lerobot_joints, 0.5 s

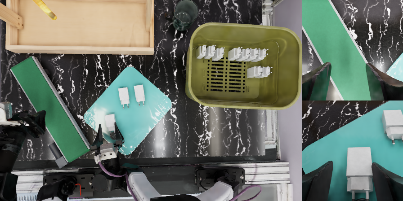R joints 82 137 69 51 72 18, 224 147 40, 98 16 -9, 15 -99 -4, 56. L joints 15 55 40 -21 12 9, 290 354 169, 81 0 -59, 0 -100 0, 51. Camera 313 0 741, 1 -4 -100, -2 -100 4
{"right_j1.pos": 82.0, "right_j2.pos": 136.6, "right_j3.pos": 68.6, "right_j4.pos": 50.7, "right_j5.pos": 72.1, "right_j6.pos": 18.4, "right_grip.pos": 64, "left_j1.pos": 15.2, "left_j2.pos": 55.4, "left_j3.pos": 39.5, "left_j4.pos": -21.5, "left_j5.pos": 12.1, "left_j6.pos": 8.7, "left_grip.pos": 58}

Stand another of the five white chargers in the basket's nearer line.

{"right_j1.pos": 82.0, "right_j2.pos": 139.4, "right_j3.pos": 68.1, "right_j4.pos": 52.0, "right_j5.pos": 73.0, "right_j6.pos": 17.2, "right_grip.pos": 64, "left_j1.pos": 15.2, "left_j2.pos": 55.4, "left_j3.pos": 39.5, "left_j4.pos": -21.5, "left_j5.pos": 12.1, "left_j6.pos": 8.7, "left_grip.pos": 58}
